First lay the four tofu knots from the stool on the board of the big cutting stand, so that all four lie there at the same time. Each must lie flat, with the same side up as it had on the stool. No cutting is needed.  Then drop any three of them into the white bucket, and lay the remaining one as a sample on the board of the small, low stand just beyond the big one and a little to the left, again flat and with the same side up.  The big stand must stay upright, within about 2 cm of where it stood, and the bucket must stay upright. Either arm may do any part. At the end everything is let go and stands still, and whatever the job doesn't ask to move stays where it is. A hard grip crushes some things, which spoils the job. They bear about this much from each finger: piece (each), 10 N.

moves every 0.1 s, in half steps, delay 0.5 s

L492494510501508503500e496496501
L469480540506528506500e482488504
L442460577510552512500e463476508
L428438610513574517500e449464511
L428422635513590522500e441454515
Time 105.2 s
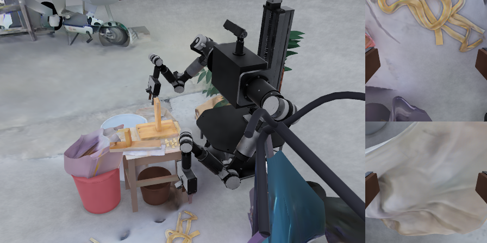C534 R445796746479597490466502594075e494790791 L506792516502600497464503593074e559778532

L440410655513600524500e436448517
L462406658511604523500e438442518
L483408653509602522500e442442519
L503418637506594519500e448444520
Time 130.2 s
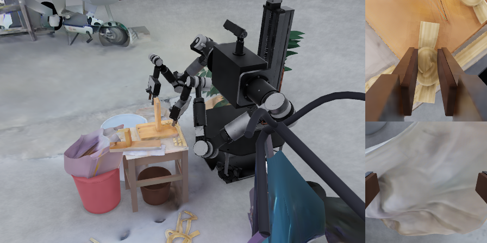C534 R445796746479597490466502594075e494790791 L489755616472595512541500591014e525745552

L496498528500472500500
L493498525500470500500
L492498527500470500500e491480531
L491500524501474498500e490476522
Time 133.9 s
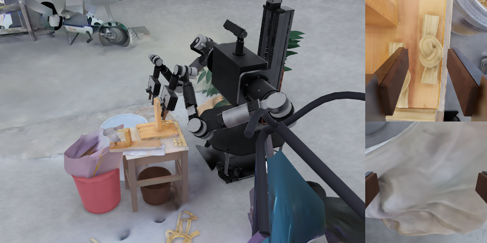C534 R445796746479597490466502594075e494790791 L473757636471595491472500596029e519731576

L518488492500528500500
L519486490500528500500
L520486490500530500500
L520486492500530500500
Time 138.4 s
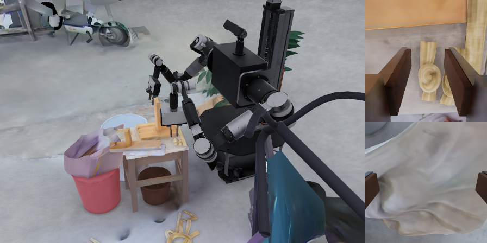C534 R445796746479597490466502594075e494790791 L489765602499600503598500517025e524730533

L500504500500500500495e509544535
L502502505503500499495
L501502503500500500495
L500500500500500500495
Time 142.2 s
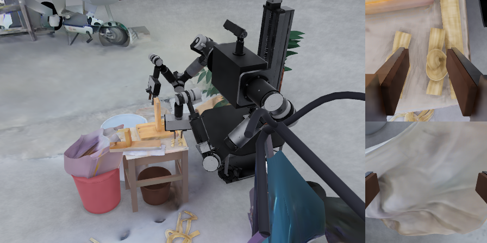C534 R445796746479597490466502594075e494790791 L495763597497596529600500510028e535755535

L501498498e500494489
Le502494490
hold
hold
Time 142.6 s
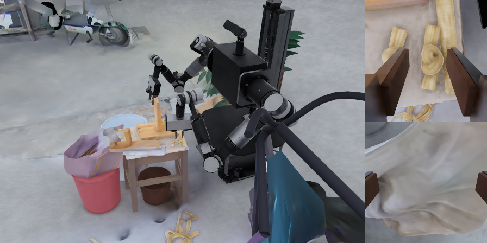C534 R445796746479597490466502594075e494790791 L496762596496595531599500511028e536755535

hold
L501510503500502500500
L501520504500504500500
L501524504
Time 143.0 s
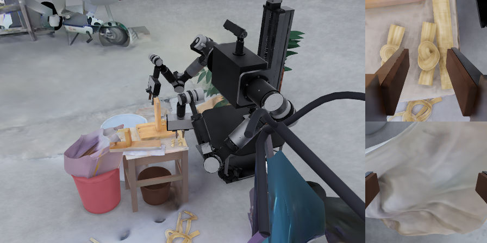C534 R445796746479597490466502594075e494790791 L497761595496595531599500511028e536754533

L501522504500502500500
L501516503
L501514503500502500495
L499516502500502500495
L500508500500500500495
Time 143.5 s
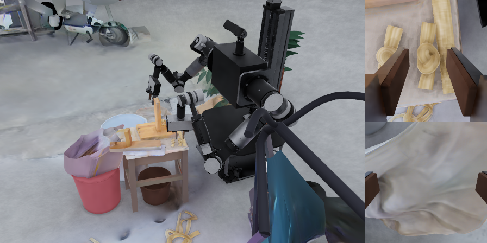C534 R445796746479597490466502594075e494790791 L497764596497595531600500510028e537756533

L500502500500500500495
L500500500500500500495
L500500500500500500495
L500502500500500500495
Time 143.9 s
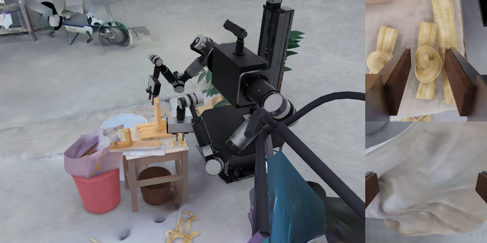C534 R445796746479597490466502594075e494790791 L497767596497595531600500509025e538758533

hold
L500490500e495486492
L501478498e489478490
L499476496
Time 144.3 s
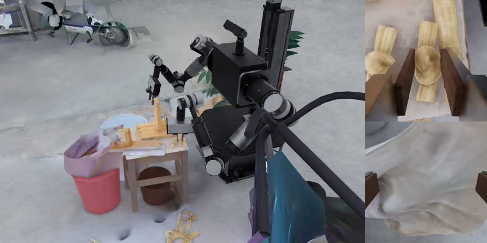C534 R445796746479597490466502594075e494790791 L497768596497595531600500509018e538758533

L499476497
L501474498
L501474498
L498486499
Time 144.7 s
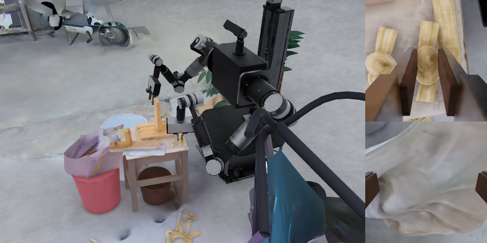C534 R445796746479597490466502594075e494790791 L497767597497595531600500509015e538757532

hold
hold
hold
L495500507500484500500
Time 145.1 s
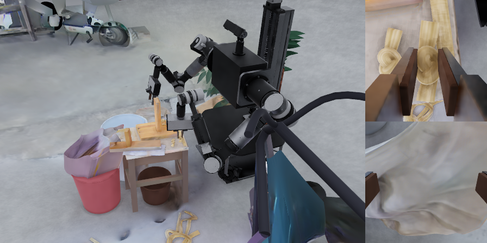C534 R445796746479597490466502594075e494790791 L497761596497595531600500509015e536753532

L491498512500468500500
L491498514500466500500
L491498514500466500500
L491498514500466500500
L490498516500466500500
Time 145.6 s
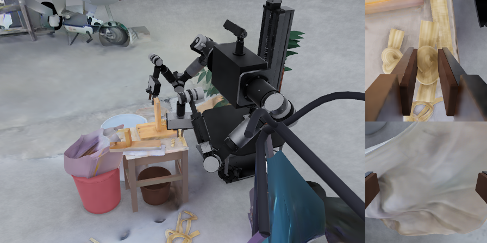C534 R445796746479597490466502594075e494790791 L497760596496595531599500512015e535752532

L490498516500464500500
L493498514500464500500e493498512
L493498514500466500500e494496511
L489498513500466500500
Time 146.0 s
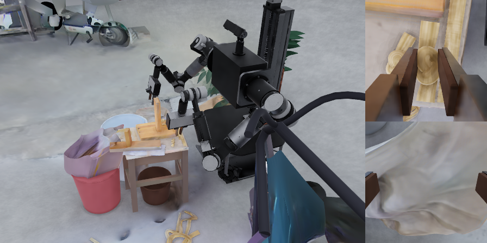C534 R445796746479597490466502594075e494790791 L495759599488595528593500538015e534754536

L491498514500464500500
L493498514500466500500
L490498516500466500500
L490498516500464500500
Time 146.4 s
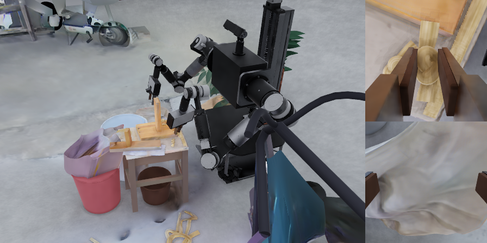C534 R445796746479597490466502594075e494790791 L493759602481595524579500562015e533754540

L493498514502464501500e490494522
L491498514500466500500e491492520
L489498513500466500500
L490498516500466500500
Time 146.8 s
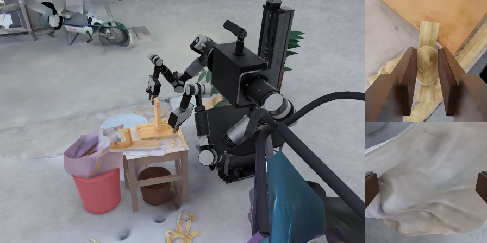C534 R445796746479597490466502594075e494790791 L491758604476595519562500579015e531754545

L493498514500464500500
L493498514500464500500
L490500516500466500500e490488526
L491498514500466500500e489486524
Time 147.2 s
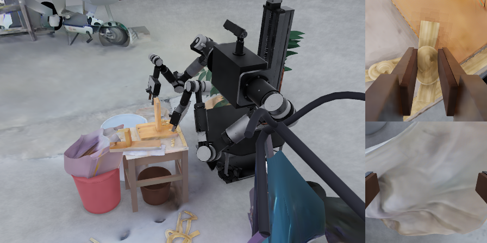C534 R445796746479597490466502594075e494790791 L488758607471595511534500594015e529753552

L491498512500464500500
L491502514500464500500
L491504512500466500500
L494506511500466500500e494490521
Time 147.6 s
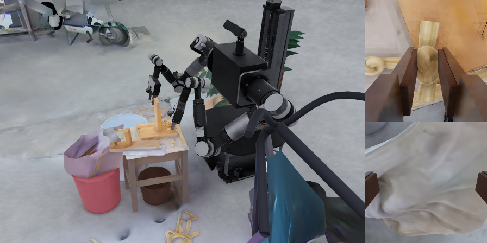C534 R445796746479597490466502594075e494790791 L486758610469595502507500600015e527752560

L495512507500466500500e497492514
L493516502500464500500
L495516502500474500500
L497516501500482500500
